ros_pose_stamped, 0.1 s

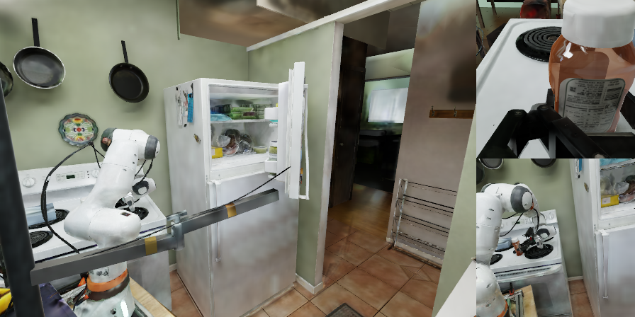R 125 520 61, -90 30 -31, 32 95 0, 67. Camera -257 -764 587, 77 60 -20, 62 -79 0
pose: {position: {x: 0.1245, y: 0.5205, z: 0.0609}, orientation: {x: -0.130, y: -0.800, z: -0.095, w: 0.579}}
gripper: {position: 0.0674}

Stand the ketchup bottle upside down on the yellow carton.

pose: {position: {x: 0.1269, y: 0.5207, z: 0.1055}, orientation: {x: -0.130, y: -0.798, z: -0.094, w: 0.581}}
gripper: {position: 0.0280}
